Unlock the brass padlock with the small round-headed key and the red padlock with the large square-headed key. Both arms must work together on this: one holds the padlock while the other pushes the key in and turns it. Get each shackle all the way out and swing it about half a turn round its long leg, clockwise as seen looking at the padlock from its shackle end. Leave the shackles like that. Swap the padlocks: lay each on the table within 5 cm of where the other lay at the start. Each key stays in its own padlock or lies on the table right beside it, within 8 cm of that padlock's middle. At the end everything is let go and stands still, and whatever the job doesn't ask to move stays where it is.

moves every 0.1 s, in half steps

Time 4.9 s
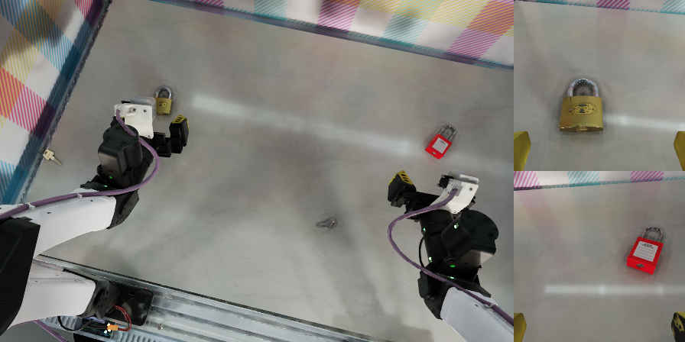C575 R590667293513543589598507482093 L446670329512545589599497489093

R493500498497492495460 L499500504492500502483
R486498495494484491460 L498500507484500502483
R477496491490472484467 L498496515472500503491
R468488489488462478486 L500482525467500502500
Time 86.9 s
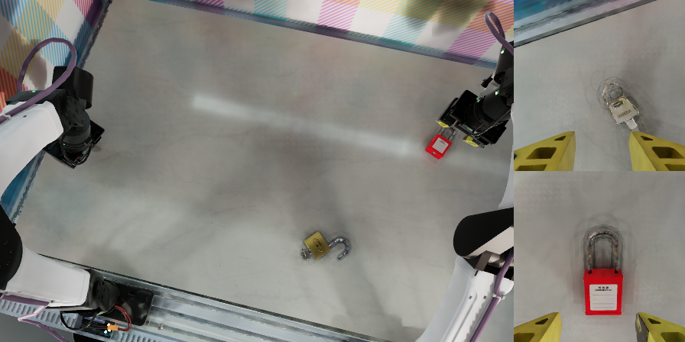C575 R611670320508599509578500438046 L399677309457590502547521586033

L482474525493554498500
L482472525495554497500
L480472526495554497500
L482470525496556499500
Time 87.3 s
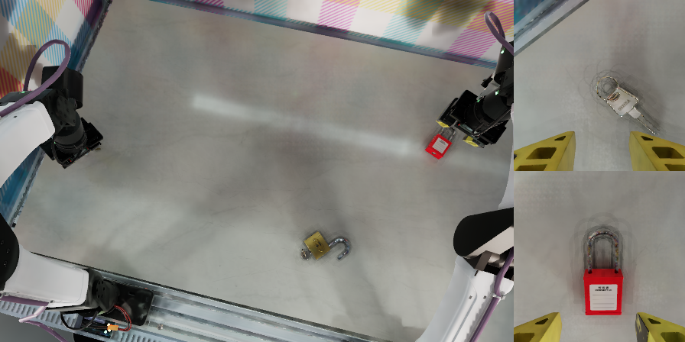C575 R611670320508599509578500438046 L399678309464593502566524571033

L480468528496556499500
L482466527498556500500
L480464528500556500500
L481464530500558502500
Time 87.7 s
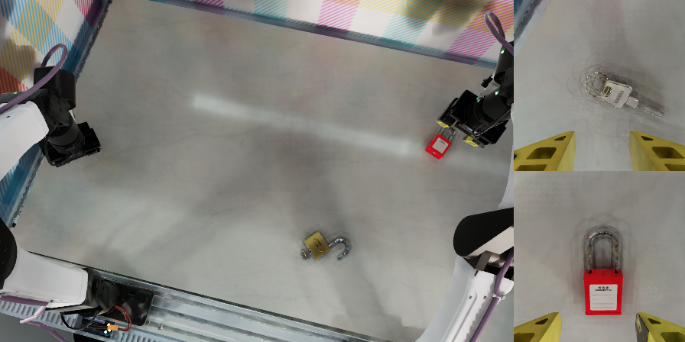C575 R611670320508599509578500438046 L399679308471596501584524549033

L479462530502558501500
L479462530502558501500
L479460532505558503500
L480460534507558502500
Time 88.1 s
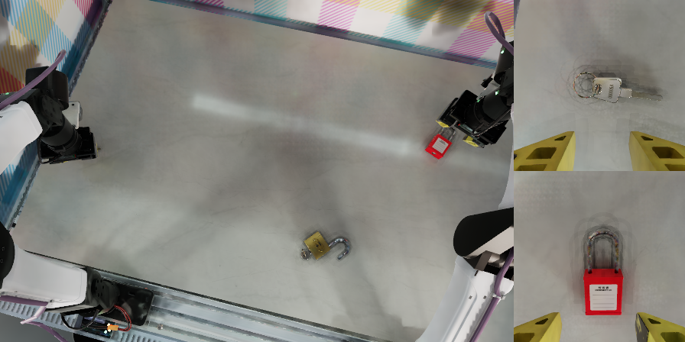C575 R611670320508599509578500438046 L399679308478597501595522523033

L480460534509560502500
L480460534511560501500
L478460534513560503500
L480462534513560503500
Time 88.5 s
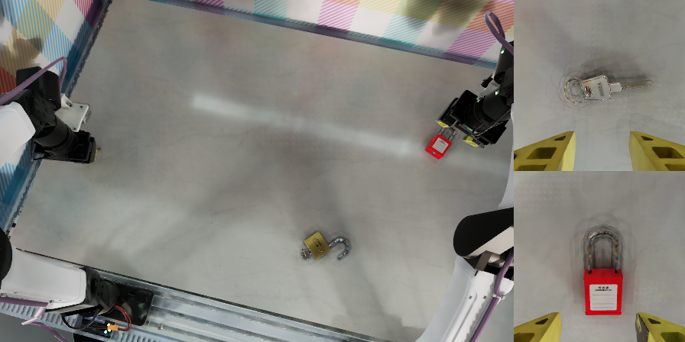C575 R611670320508599509578500438046 L399679308484599503598516491033

L480464536515560502500
L480466536515560502500
L480466536519562503500
L480466536521562503500
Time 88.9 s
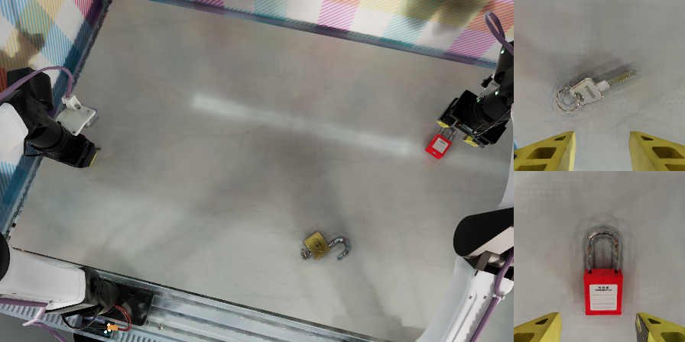C575 R611670320508599509578500438046 L400679308491599504593510464033

L481466538523562502500
L482470535523562502500
L482474535523560502500
L484474535525560502500
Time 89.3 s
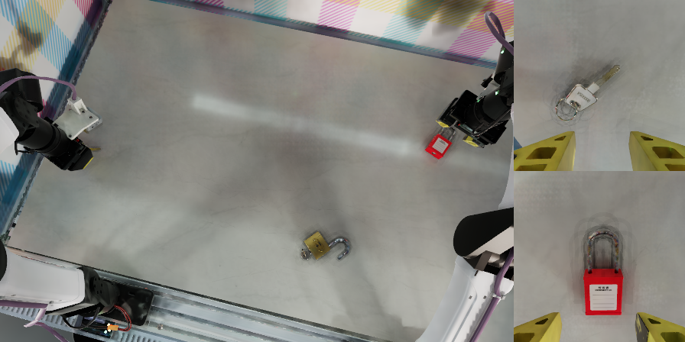C575 R611670320508599509578500438046 L400678308498600507580506440033

L484474535525562502500
L484474535525562502500
L484474535525562502500
L482474537527562502500
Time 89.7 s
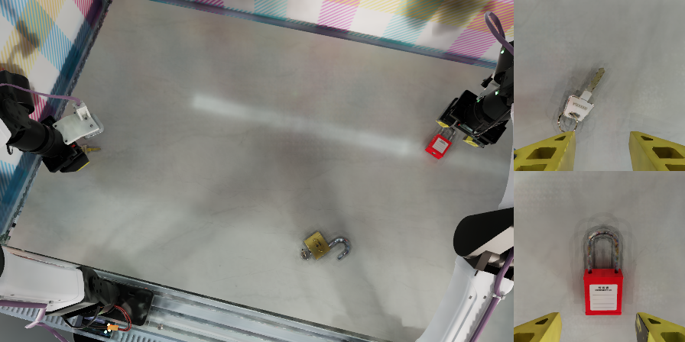C575 R611670320508599509578500438046 L400678308507599510560504420033

L482476537527562502500
L482476537525560502500
L482476537523560501500
L482480537521560501500
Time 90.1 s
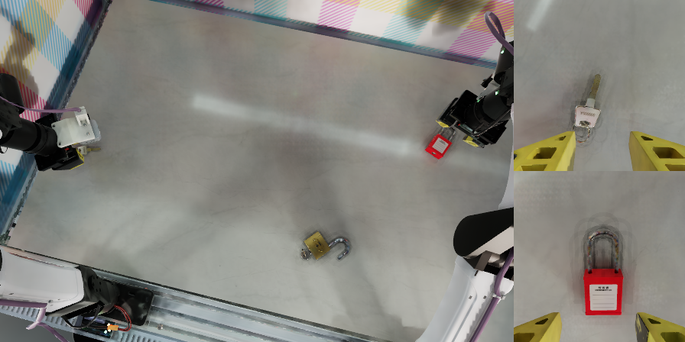C575 R611670320508599509578500438046 L400676310514598514536508407033

L484486529516552500500
L486488520515546501500
L486488518513532503500
L484486518511520503500
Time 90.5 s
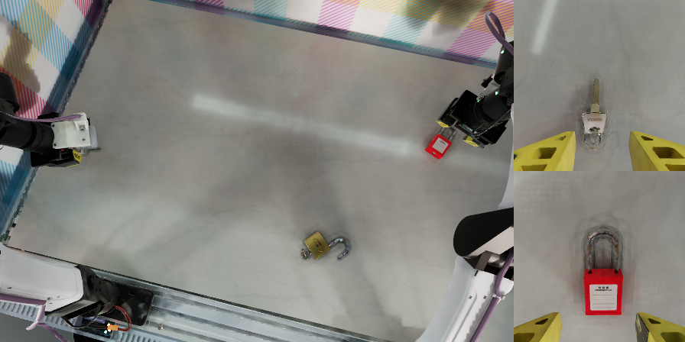C575 R611670320508599509578500438046 L400677311519597514518510402033

L484486518510510506500
L482488519510506506500
L482488519510502506500
L482488519510502506500
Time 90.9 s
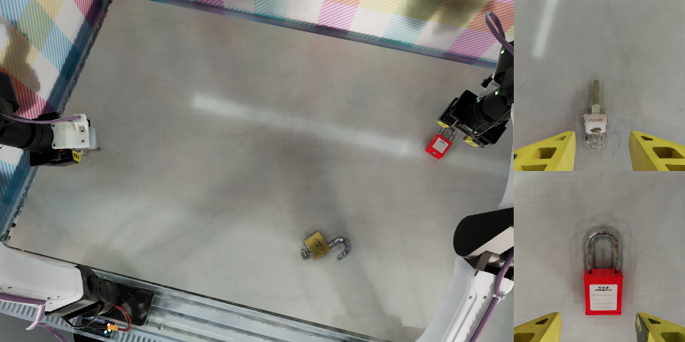C575 R611670320508599509578500438046 L400676311520597514514511402033

L482490519507500504500
L487492516507500504500
L490496511
L495500505
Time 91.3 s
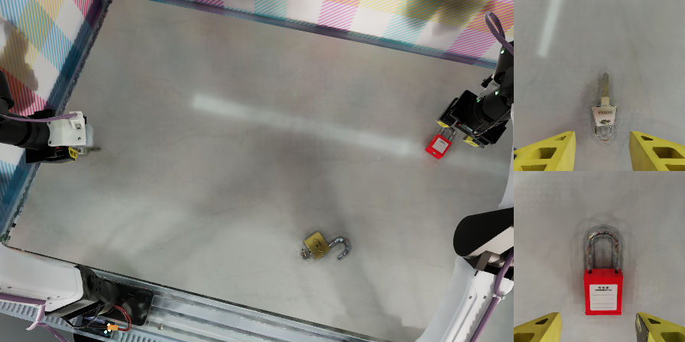C575 R611670320508599509578500438046 L398675313519597516514514402033

L495500505
L497500505
L497502503
hold
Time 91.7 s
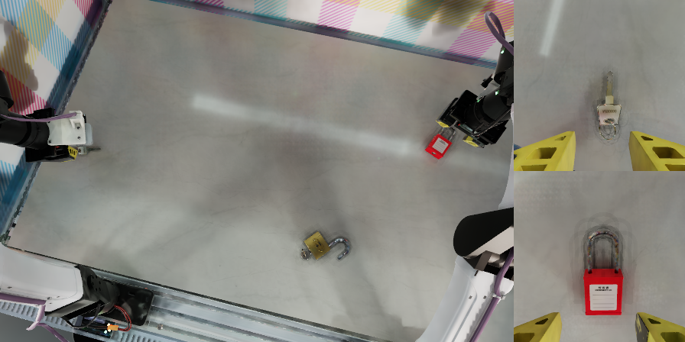C575 R611670320508599509578500438046 L398675314518597517513515402033

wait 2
L501502496
L501502496
L501502496
L501502496
L501502496
L501502496
L501502496
L501502496
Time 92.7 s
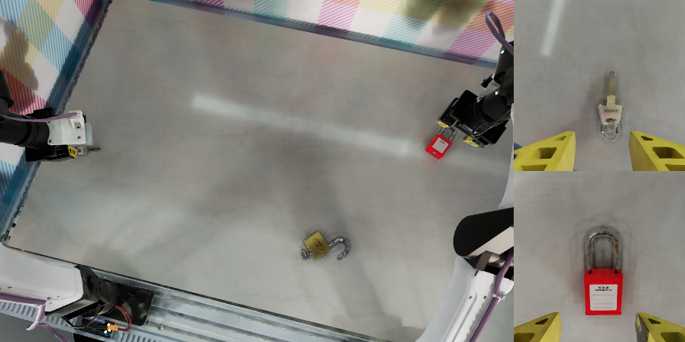C575 R611670320508599509578500438046 L398675314518597518513515402033

hold
hold
hold
hold
R502518500500500500521 L502518500498498500500
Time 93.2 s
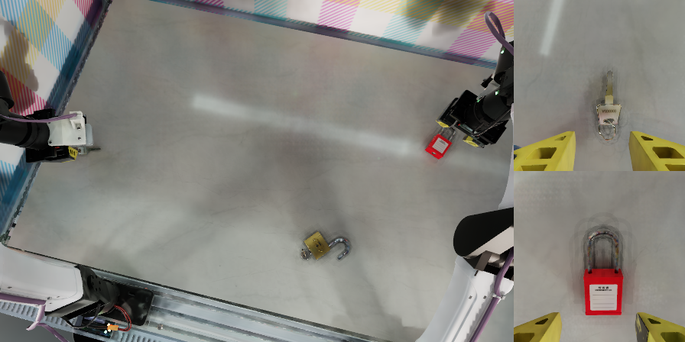C575 R611670320508599509578500438046 L398675313518597517513515402033

R504536499500502500521 L503536497496496501500
R506548499500502500511 L504544501496494501500
R511528510509502496500 L503542505498494500500
R515498521515502494500 L502532510
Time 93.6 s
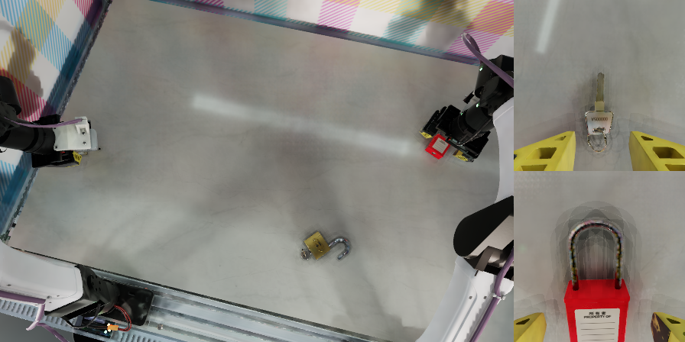C575 R610684317505600501578496438067 L398680312517597516516513402033

R516484523517502494500 L504528509
R518476522517502494500 L505528511
R514480515513502495500 L506526509
R513482511511502495500 L506520509
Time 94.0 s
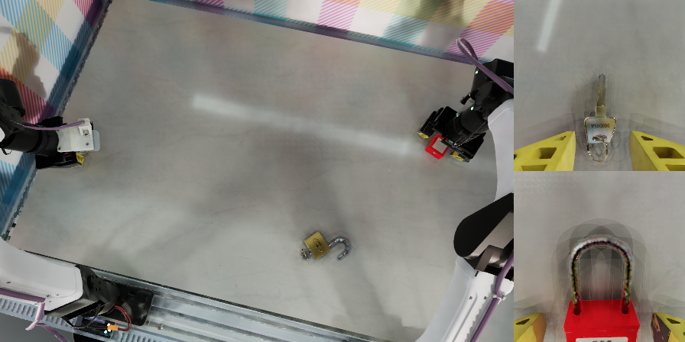C575 R611686318506600503578497438067 L398683312517597517517514402033

R513480511511502495500 L508514506
R513482511511502495500 L508510506
R513488511509502496500 L509512504
R515494511509502496500 L509510504
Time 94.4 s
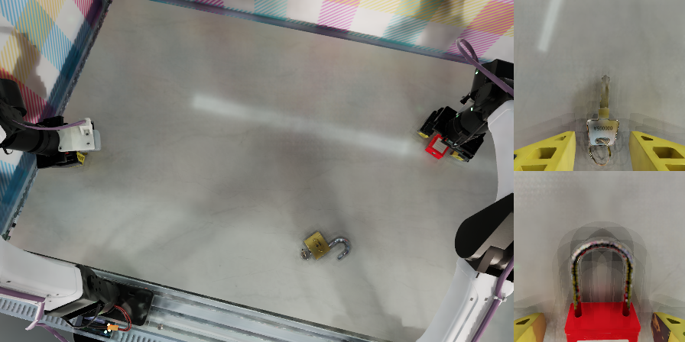C575 R611686319506600505578498438067 L398683313517597517517515402033

R515496509509502496500 L507510502
R512496507507502496500 L502506501
R512496507507502496500
R512496507506502499500
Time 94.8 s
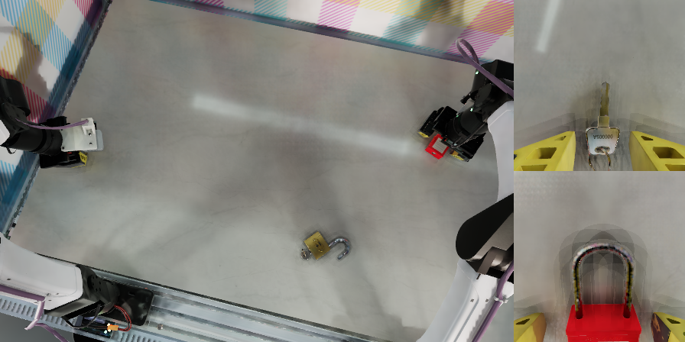C575 R611686319507600506578498438067 L399685313517597516517514402033

R512496507506502499500
R512496507505502497500
R512496507505502497500
R511496503
R508496500
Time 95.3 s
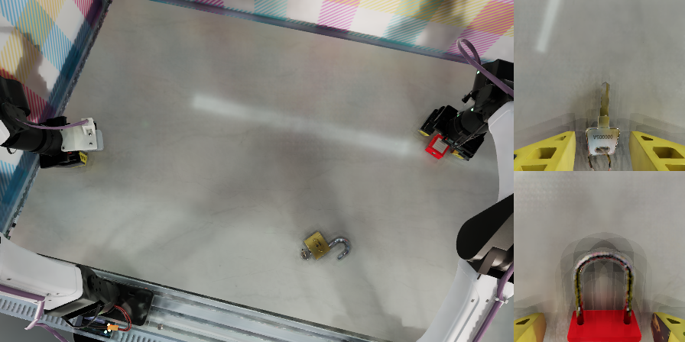C575 R612686320507599508578499438067 L399685313517597516517514402033

R508496498
R508496498
R506496499502502500460 L502504500
R506496499502502500460 L502510501
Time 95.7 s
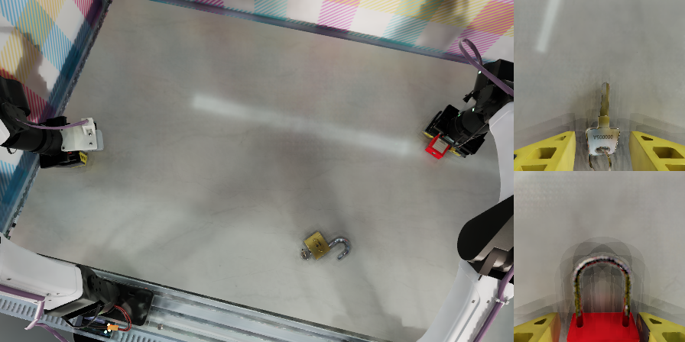C575 R612686320508599509578500437043 L398685313517597517517514402033

R503498495500502500460 L502514501
R499496496498500499463 L504516499
R499496496498500500463 L503510497
R497496497498500500462 L503508497
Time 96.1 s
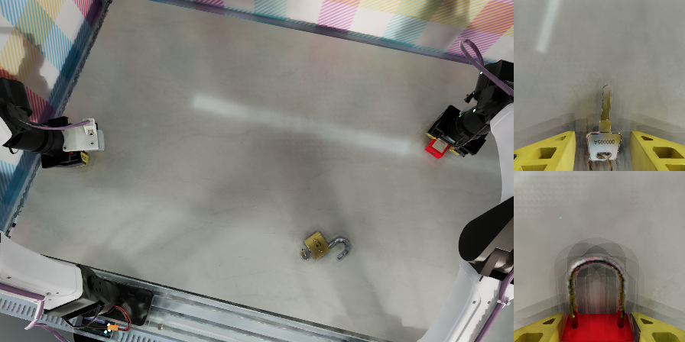C575 R613686320508599509578500437038 L399686314517597516517514402033

R500496498 L503508497
R498496499 L505508495
L505508495
L505508495
L505508495
L505508495
L505508495
L505508495
R500496502 L505508495
L505508495
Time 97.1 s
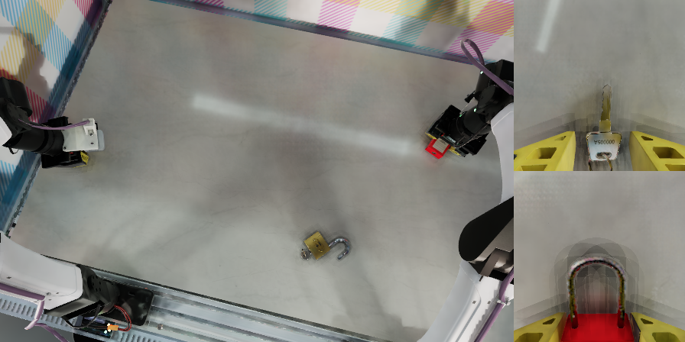C575 R613686320508599509578500437038 L399686314517597516517514402033

L505508495
L505508495
L505510495498502500467
L505512495498502500467
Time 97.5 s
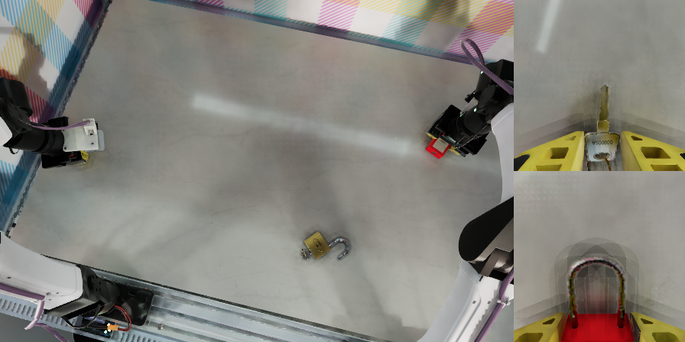C575 R613686320508599509578500437038 L399686314517597517517514402022

L503510497498500500479
L503510495498500500479
L502510493498500500479
L502510493
L502510493
L502510493
L502510493
L502510493
L502510493
L502510493
R498476500 L504486493
R498452500 L506460492496500499490
R468432489507496513490 L532440478489496488490
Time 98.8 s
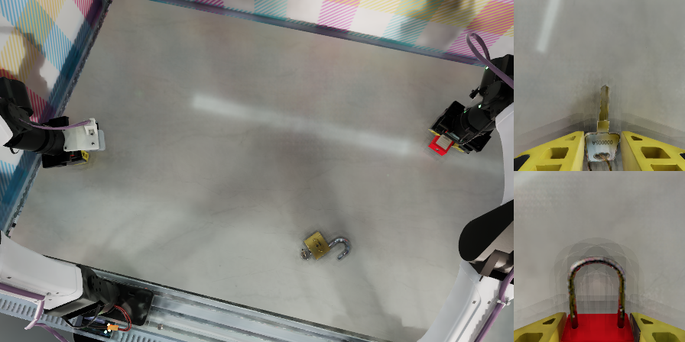C575 R613682321508599510578500437038 L399686314517597517517514402022

R436430475510490524490 L559420463480490478490
R412438460513486534490 L573414455479486472490
R402432471520484538490 L581414451478482468490
R408438486524484537490 L575424453480482468490
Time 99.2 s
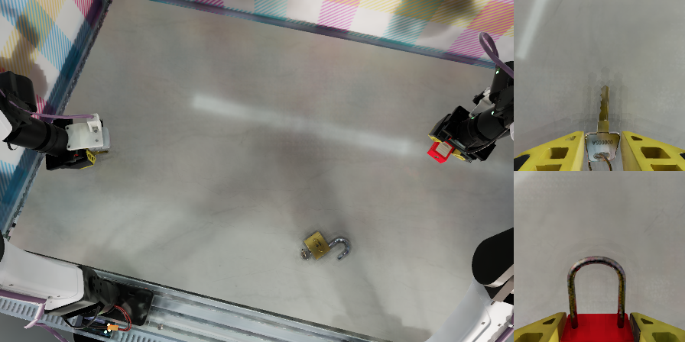C575 R605672313497599512578510438038 L408679308526596506522500403022

R406444496528482538490 L577426452477482466490
R401448498529482540490 L579424454477482466490
R404452495528482538490 L576424456480482468490
R402444495530480538490 L578422456480482468490
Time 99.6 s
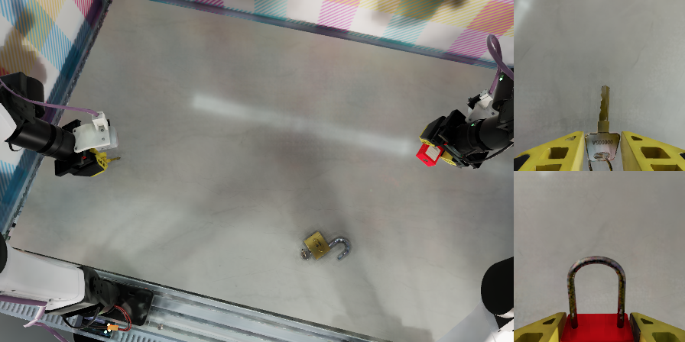C575 R594666310481596520577527443038 L418673302538593497528485405022

R400440496532480539490 L579422454479480466490
R404442495530480538490 L577424454482482467490
R402442494530480540490 L579424452479480466490
R399440492531480542490 L582424449477480465490
